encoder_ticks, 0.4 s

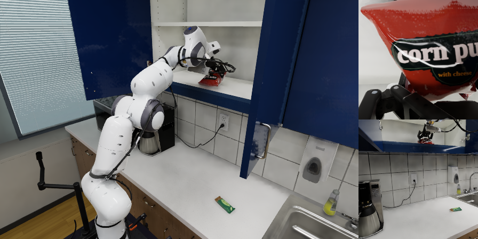R joints -3 20 12 -57 -10 120 7, 783 59 693, 69 0 -72, 1 100 0, 87. Camera -252 -614 960, 67 62 -41, 68 -73 0
2014,2272,2181,1403,1934,3409,2126,87

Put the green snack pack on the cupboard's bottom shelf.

1995,2159,2183,1266,1953,3489,2120,87
